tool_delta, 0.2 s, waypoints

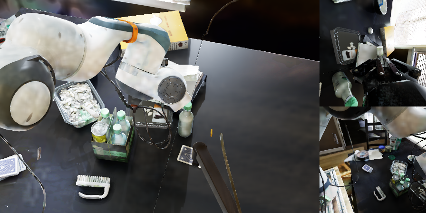R 4 870 770, -8 68 73, 9 -72 69, 12. Camera 1037, 0 80 60, 100 0 0

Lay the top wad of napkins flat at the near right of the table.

R509502485503501502489
